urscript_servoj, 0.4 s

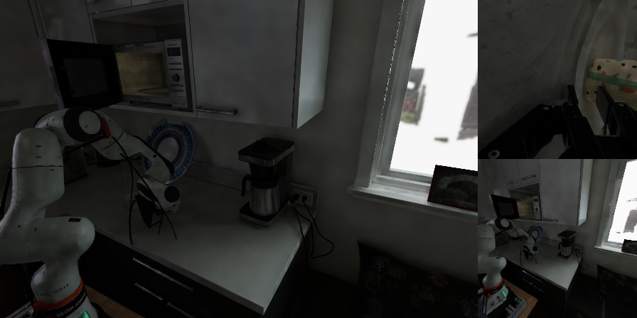R joints 38 24 -31 -133 106 122 -57, 549 212 24, 32 79 -53, 20 49 85, 26. Camera -235 -739 710, 82 45 -36, 47 -88 -2
servoj([0.6564, 0.4174, -0.5425, -2.3130, 1.8516, 2.1222, -0.9953])
rq_move(179)

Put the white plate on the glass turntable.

servoj([0.6622, 0.4319, -0.5415, -2.2982, 1.8578, 2.1278, -0.9919])
